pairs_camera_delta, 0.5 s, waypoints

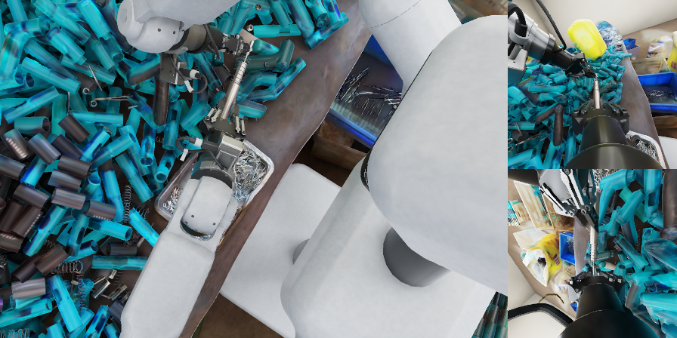R -13 -257 1003, 52 -8 85, -83 -29 48, 8. L -52 -147 999, 10 -71 70, 91 35 23, 21. Camera 1095, 0 -19 -98

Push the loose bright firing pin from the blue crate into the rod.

R: position x=-2 y=+10 z=+3 rotation rx=-2.0 ry=-0.4 rz=+0.1 grip=-8 | L: position x=+0 y=+0 z=+0 rotation rx=-0.1 ry=-0.1 rz=+0.0 grip=-21
